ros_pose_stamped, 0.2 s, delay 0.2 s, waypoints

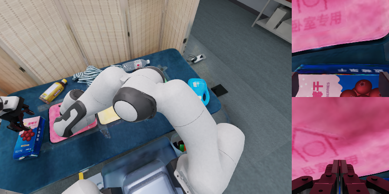R 506 350 51, 20 57 -79, -94 34 1, 1. L 510 485 126, -1 -14 -99, -99 13 -1, 85. Camera 6 -4 817, 52 -19 -83, -36 -93 0
right_pose: {position: {x: 0.5062, y: 0.3503, z: 0.0514}, orientation: {x: -0.541, y: 0.777, z: 0.187, w: 0.260}}
right_gripper: {position: 0.0014}
left_pose: {position: {x: 0.5104, y: 0.4851, z: 0.1263}, orientation: {x: 0.658, y: -0.750, z: 0.050, w: 0.052}}
left_gripper: {position: 0.0849}

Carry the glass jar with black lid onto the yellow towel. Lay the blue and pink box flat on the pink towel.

right_pose: {position: {x: 0.4591, y: 0.4304, z: 0.0522}, orientation: {x: -0.544, y: 0.792, z: 0.157, w: 0.231}}
right_gripper: {position: 0.0004}
left_pose: {position: {x: 0.4796, y: 0.5895, z: 0.1575}, orientation: {x: 0.652, y: -0.755, z: 0.047, w: 0.052}}
left_gripper: {position: 0.0850}
